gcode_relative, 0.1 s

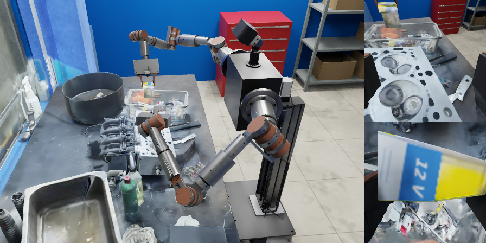R 460 -332 255, -4 43 -90, 100 9 0, 60. L 410 51 285, -24 -91 -34, -97 25 1, 72. Camera 426 1314 1107, -8 -82 -56, -99 10 0

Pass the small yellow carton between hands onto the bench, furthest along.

T1 G91 G1 X-6.0 Y23.8 Z8.8 A0.4 B-0.4 C-1.9 S57.8
